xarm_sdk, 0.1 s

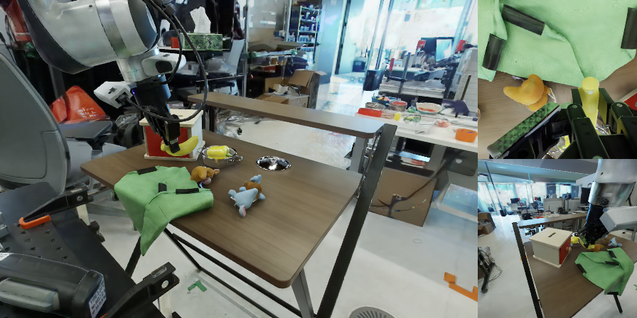R 568 198 80, 24 -9 -97, 12 99 -7, 23. Camera 239 -348 323, 66 64 -40, 71 -71 3
arm.set_servo_cartesian([567.6, 198.0, 80.3, -176.0, 14.3, 174.1])
arm.set_gripper_position(222)

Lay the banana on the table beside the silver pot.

arm.set_servo_cartesian([594.7, 168.0, 83.0, -177.5, 13.2, 178.8])
arm.set_gripper_position(0)
